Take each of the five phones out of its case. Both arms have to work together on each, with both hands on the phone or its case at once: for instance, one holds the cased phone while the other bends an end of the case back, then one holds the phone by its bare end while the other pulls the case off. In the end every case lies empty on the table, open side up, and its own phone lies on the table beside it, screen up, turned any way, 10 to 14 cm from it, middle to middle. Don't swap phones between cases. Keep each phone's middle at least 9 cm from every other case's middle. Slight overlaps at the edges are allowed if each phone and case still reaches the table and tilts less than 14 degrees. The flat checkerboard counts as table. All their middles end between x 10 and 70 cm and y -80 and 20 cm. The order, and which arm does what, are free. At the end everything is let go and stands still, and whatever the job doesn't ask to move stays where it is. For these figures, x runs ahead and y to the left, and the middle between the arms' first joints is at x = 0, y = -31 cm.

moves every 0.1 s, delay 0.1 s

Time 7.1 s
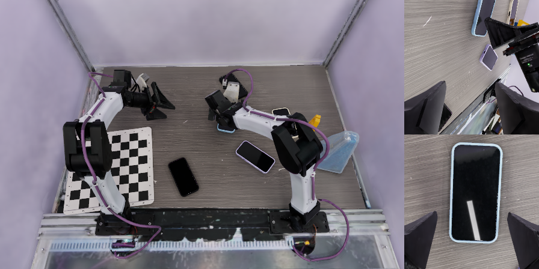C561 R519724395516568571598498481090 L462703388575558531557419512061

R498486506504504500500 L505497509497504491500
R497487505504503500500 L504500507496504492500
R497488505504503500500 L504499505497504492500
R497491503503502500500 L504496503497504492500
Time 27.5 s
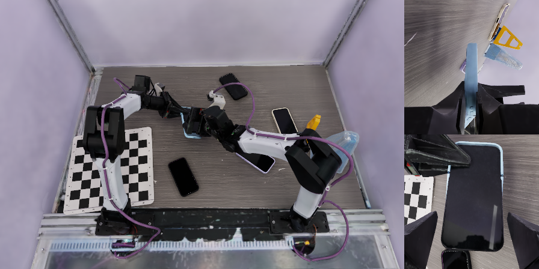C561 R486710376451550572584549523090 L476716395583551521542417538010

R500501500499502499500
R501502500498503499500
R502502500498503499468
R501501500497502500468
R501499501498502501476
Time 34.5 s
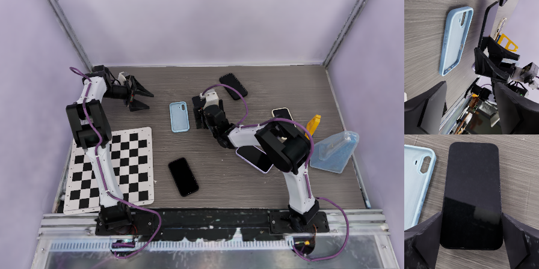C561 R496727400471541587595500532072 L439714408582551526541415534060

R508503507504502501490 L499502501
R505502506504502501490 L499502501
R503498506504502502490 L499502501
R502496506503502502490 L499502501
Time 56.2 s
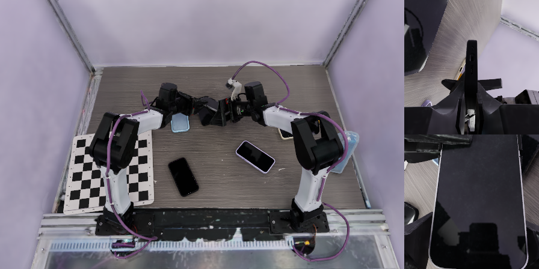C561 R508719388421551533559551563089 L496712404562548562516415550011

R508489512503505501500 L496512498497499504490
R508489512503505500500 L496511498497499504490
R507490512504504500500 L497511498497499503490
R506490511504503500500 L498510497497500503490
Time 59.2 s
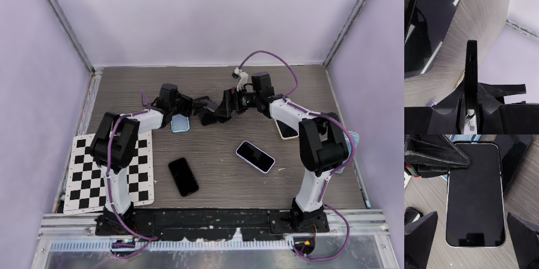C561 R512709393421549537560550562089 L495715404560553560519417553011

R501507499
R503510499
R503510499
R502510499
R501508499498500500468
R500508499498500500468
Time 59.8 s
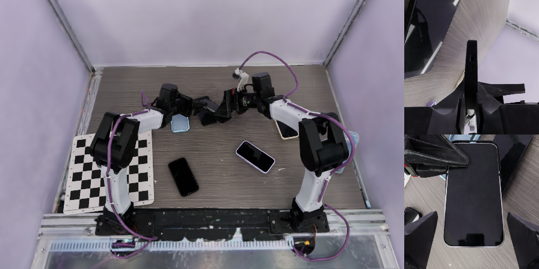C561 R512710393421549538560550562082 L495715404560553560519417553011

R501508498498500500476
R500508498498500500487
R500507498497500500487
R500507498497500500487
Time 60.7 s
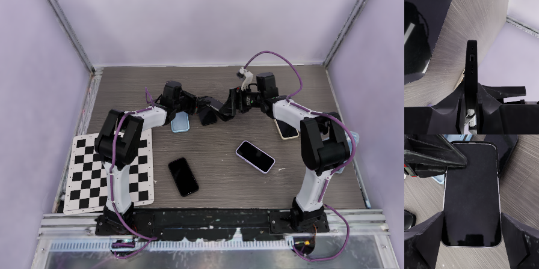C561 R517711397423548542563549560072 L500716407563551558521417551011

R526513507496508500490 L530507515499508500490
R526514508496509500490 L529508515499508500490
R525513509497509499490 L530507514500509500490
R523517506496508499490 L527512514499508501490
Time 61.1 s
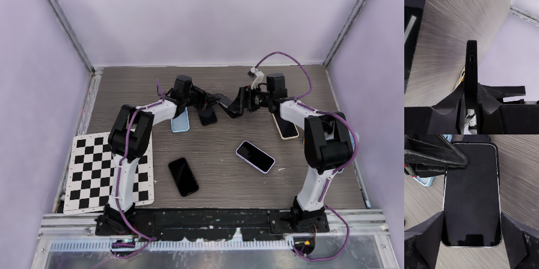C561 R528713402427547550569548555072 L512718414569550552525416547011

R519519504495507500490 L521514510498506501490
R516519504496507500490 L519514509498506501490
R513518503496506500490 L516513507499505501490
R508515500496505500490 L511510504498504501490
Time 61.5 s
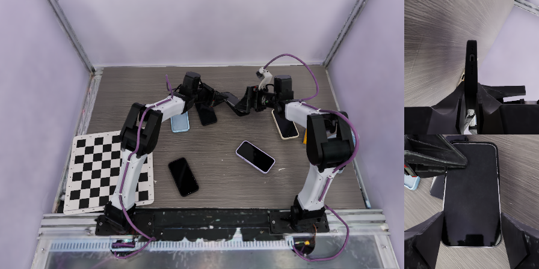C561 R533716404430547554572548550072 L519721417572550548528416546011

R505514500496504500490 L508509502499503501490
R503513499496504500490 L505509502499503501490
R503515499496504500490 L505510502499503501490
R503516498496504500490 L504512502499503501490
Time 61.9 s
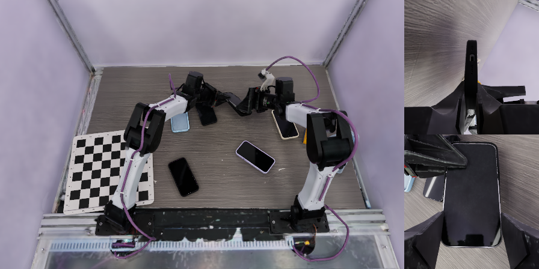C561 R535718404432547556573548548072 L521723418573551546530416545011

R503516498496504500490 L505512501499503501490
R503516498496504500490 L504511502499503500490
R503513498496503500490 L504509502
R502511498496503500490 L502506501
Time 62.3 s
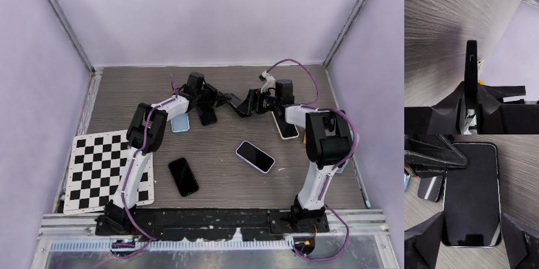C561 R536722405433547558574548546072 L522726419574551544531416544011

R501508497496502500490 L502504500
R500506497496502500490 L501502500
R500506497496502500490
R500506497496502500490
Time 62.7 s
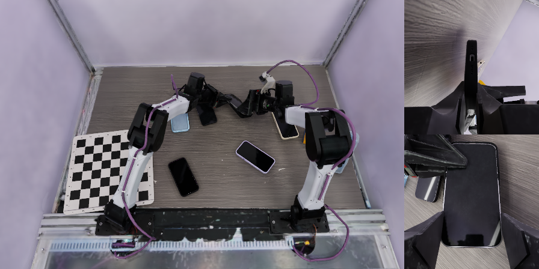C561 R536722405433547558574549546072 L522727419574551544531416544011

R500506497496502500490
R500506497496501500490
R500505498497501500490
R500504498
R500503498
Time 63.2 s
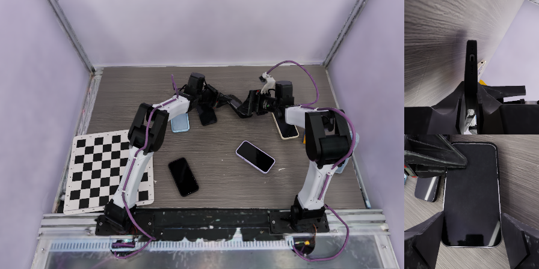C561 R537723405434548558575549545072 L523728419575551543532416545011

R500503498
R500503498 L500498501
R500502499 L500498501
R500502499 L500497501
R500502499 L500498501
R500502499 L500497501
R500502499 L500497501
R500502499 L501497501
L501497501
L500497501
L500497501
L500497501
L501498501
L500497501501500500525
L500498501501500500525
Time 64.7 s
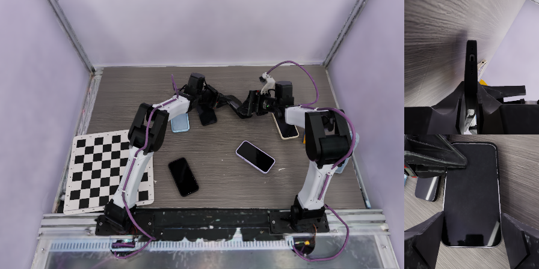C561 R537723404434548557575550544072 L523728419575552542532417545012

L500498501500500500523
R500498501
R500497502503498499490 L499502499
R500497502503498499490 L499502499
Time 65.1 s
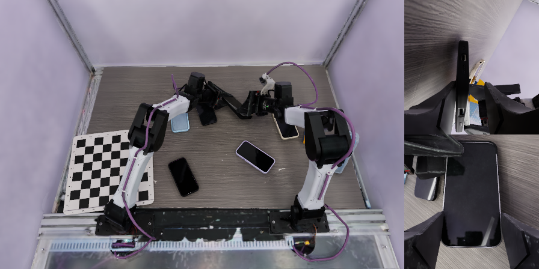C561 R537724404435550557575552541072 L523727419575550543531416544035

R500497502503499499490 L499502499
R500497502503499499490 L500502498
R500497502503499499490 L500502498
R503497498 L492499494
R506496494 L483496489
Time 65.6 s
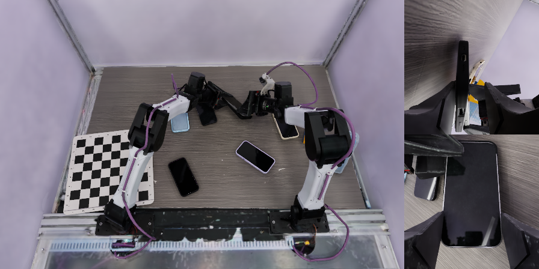C561 R537724404435550557575551542072 L523727419575551543532416545035

R507495492 L472491482
R508493491 L461485475
R509488493 L455481473
R508474496507501497490 L453471472501501500525
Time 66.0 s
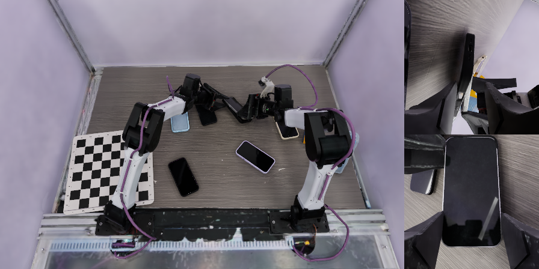C561 R537727401434551556575550544072 L515723415574551543530417546035

R507461499514502492490 L455465469501502501525
R514460515520503488490 L469478473499503502519
R521461534526504486490 L482493478498503502500
R523469549530502486490 L492513481494503503500
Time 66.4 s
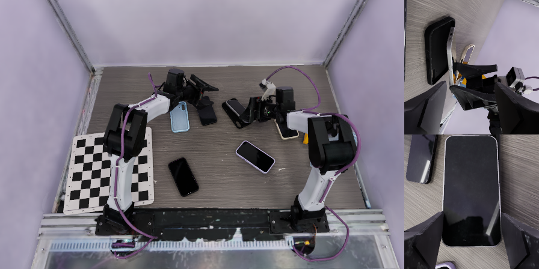C561 R540725398439555557579543544072 L505709412575546548528413540060

R525474558532502485490 L495530480491503504500
R527478564534503486490 L495532481491503504500
R526478564534503487490 L495531481491503504500
R523472558532503490490 L495527484492502504500
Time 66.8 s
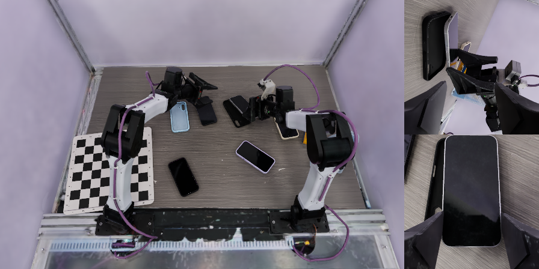C561 R544729405446554564583524550072 L504708411576546547528413540060

R520470553528503493490 L497518489494501503500
R517469549524503495490 L499509495497501502500
R516470546522503497490 L500503498
R514472541519502498490
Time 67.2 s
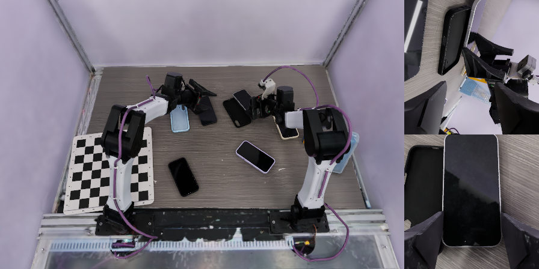C561 R548732412449550570584512553072 L503714407575551543532416545060

R512471538518502498490
R513473536517503498490
R514476535517503498490 L500499502
R514478534516503498490 L500499502
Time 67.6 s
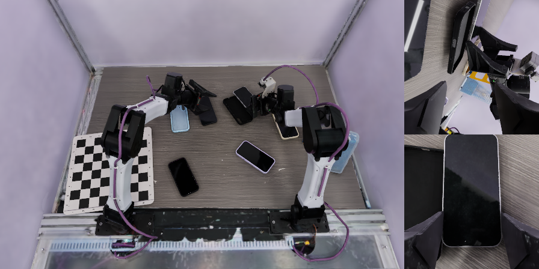C561 R549732415449547571584509554072 L503714407575552542532417545060

R514479532515504498490 L500499502
R513479529514504498490
R513479526512504498490 L501499501
R512480525512504498490
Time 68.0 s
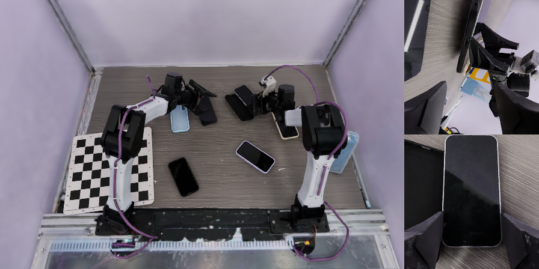C561 R550732418448545573583507555072 L503714407575552542532417545060

R512479524511504498490
R512480524511504498490 L500499502
R512480524511504498490 L500499502
R511480522510504498490
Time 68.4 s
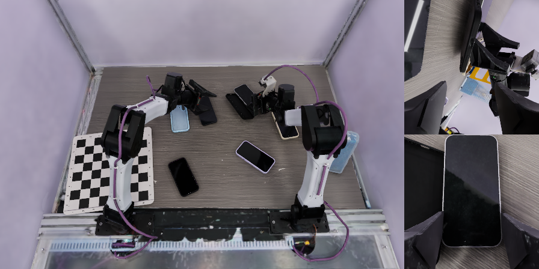C561 R550732419449544574583506555072 L503714407575552542532417545060

R508480517509503499490
R504480512508502500490
R498482508506500502490
R494485504505498502490
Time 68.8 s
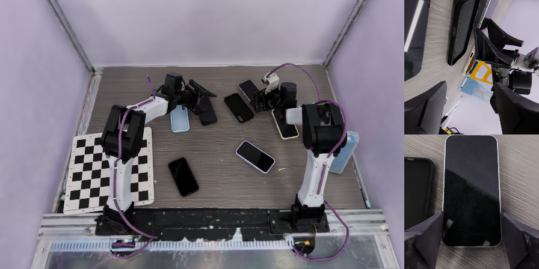C561 R555731423455542579587500550072 L503714407575551542532417545060

R493488502503498502490
R493491500502498502490
R494493498501498502490
R494494498500498502490
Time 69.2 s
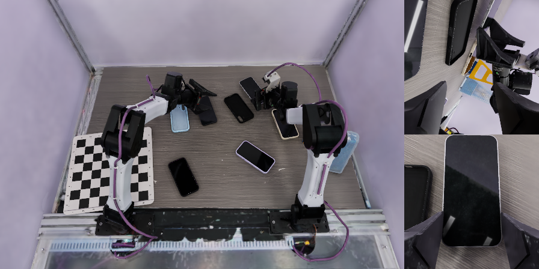C561 R555729425455539580587498550072 L503714407575551542532416545060

R494495498
R495495498
R495495498
R496496499
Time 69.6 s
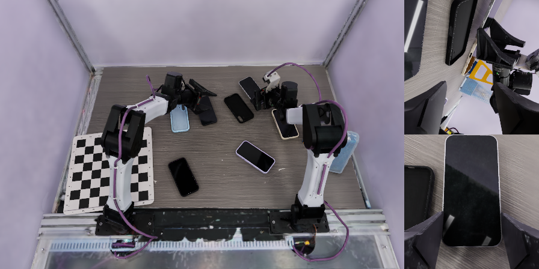C561 R554729424453539579586499551072 L503714407575551542532416545060

R497496499
R499497499
hold
hold
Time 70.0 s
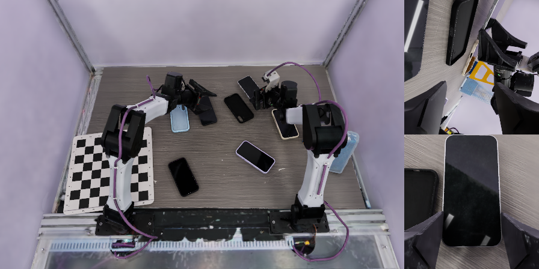C561 R553727424452538579586500551072 L503714407575551542532417545060

R501503499
R501503499
R501502500
hold
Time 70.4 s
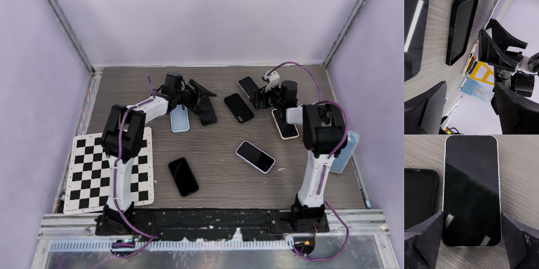C561 R553727424452538579586500551072 L503714407575551542532417545060

hold
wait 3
R504502504
R508503507
R511505510
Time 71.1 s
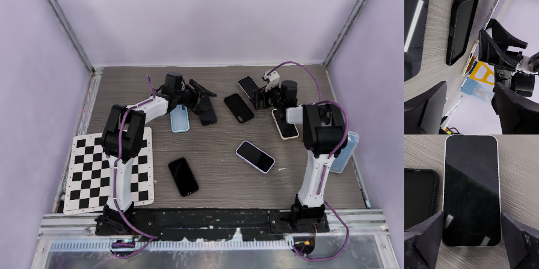C561 R553726425452538579586500551072 L503714407575551542532417545060

R514509511
R512521506
R510533502496500499490
R507540497495499499518
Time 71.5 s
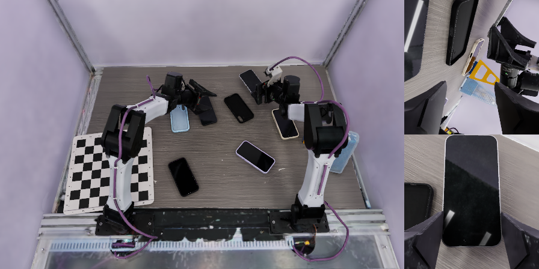C561 R555723429452535581586499551072 L503714407575551542532417545060

R505538496496499499518
R504528497498499499517
R504526496
R505518494495500499500
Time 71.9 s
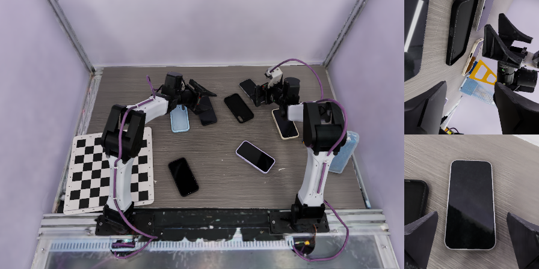C561 R555725429452534581586499552089 L503714407575551542532417545060

R505510493494500498500
R505504480491499496500
R503497466489497494500
R503491455488495492500
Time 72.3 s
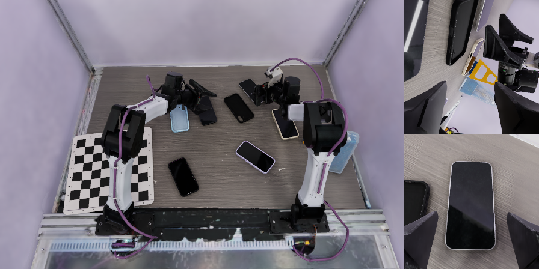C561 R555722428452535580585499552089 L503714407575551542532417545060

R501499444486494491500
R500516437482493491500
R499533433479493490500
R498542443479494492500
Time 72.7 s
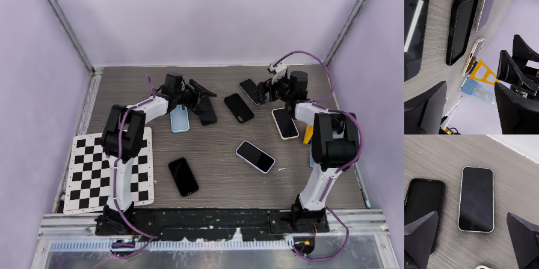C561 R556709417451539578583494556089 L503714407575551542532417545060

R497541443480494492500
R496537441481494491500
R496535434481493491500
R497532444483494492500
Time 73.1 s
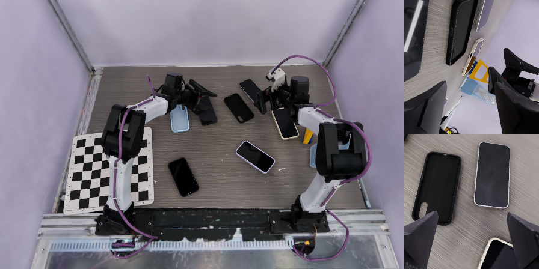C561 R555711407450548572580495559089 L503714407575551542532417545060

R499531445483494491500
R500536442482494491500
R500540433480494490500
R500538442481495491500
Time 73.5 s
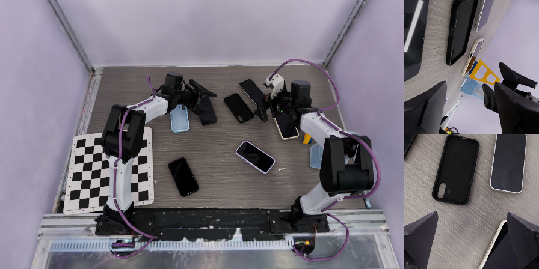C561 R553709396448553567577494564089 L503714407575551542532417545060

R501535443482495490500
R502537441481495489500
R503540433479495488500
R504539441481496490500
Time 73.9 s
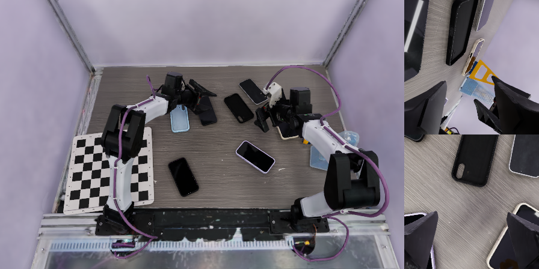C561 R552709384448560561573493568089 L503714407575551542532416545060

R504539442481496490500
R505541439480495489500
R504543435479495488500
R505539441481495489500
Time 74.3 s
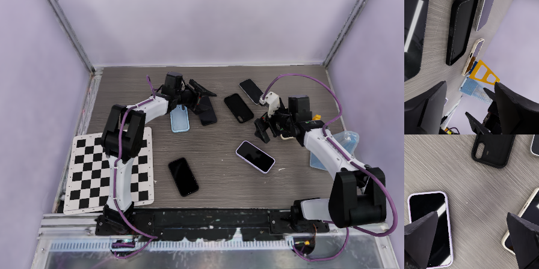C561 R550710372449566555570494571089 L503714407575551542532416545060

R507541448482496489500
R508544453482497490500
R508546456482497490500
R508543458483497491500
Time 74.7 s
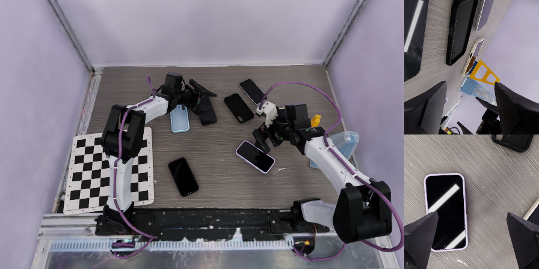C561 R549713362451572549566495575089 L503714407575551542532416545060

R508538463485497491500
R508536466486498492500
R508535468486498492500
R509536468486498492500
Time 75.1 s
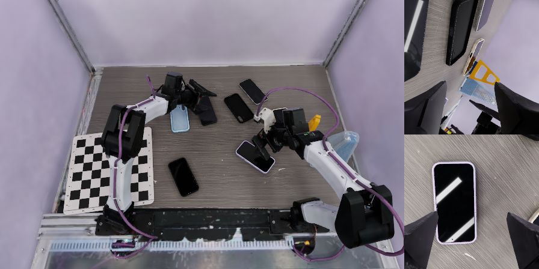C561 R549715358451574546565495576089 L503714407575551542532416545060

R509535468486498492500
R509535468486498492500
R508533471487498492500
R509531474487499493500
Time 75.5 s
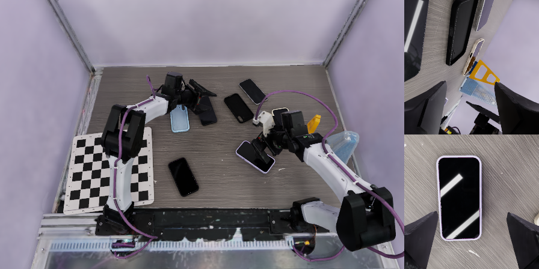C561 R549716355452576544564496577089 L503714407575551542532416545060

R509531476488499493500
R510530477488499494500
R510530477488499494500
R509529477488499494500
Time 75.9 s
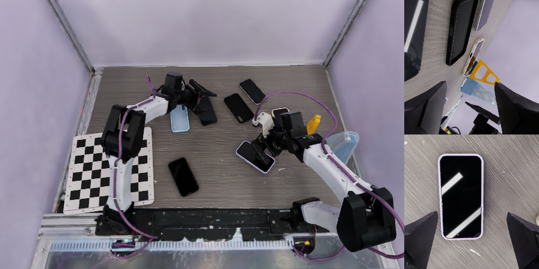C561 R549717355453576544564496577089 L503714407575551542532416545060

R509526480489500494500
R506519486492500496500
R503510493495500497500
R501503498
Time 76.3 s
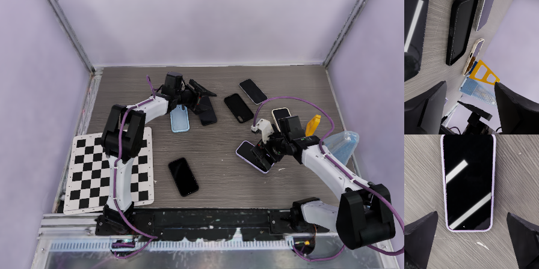C561 R551723349456582536564500577089 L503714407575551542532416545060

hold
R499498502
R498497503
R498497503
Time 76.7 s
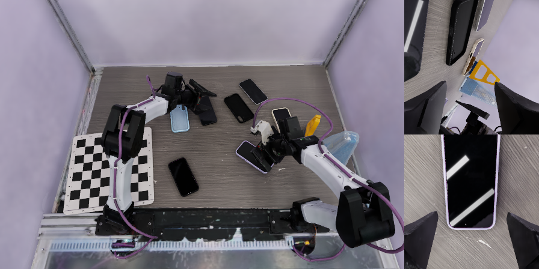C561 R551724348457584534563500577089 L503714407575551542532416545060

R498497503
R499497503
R499497503
R499497503
R499497503
R497505503
R495512502
R495514502
R498518499
R501520497
R501516497
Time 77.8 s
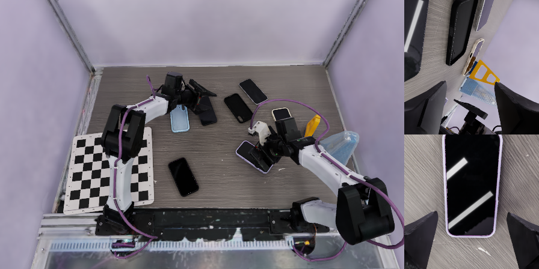C561 R550727350456583535562499579089 L503714407575551542532416545060

R501516497
R501514497
R501516497
R502516495
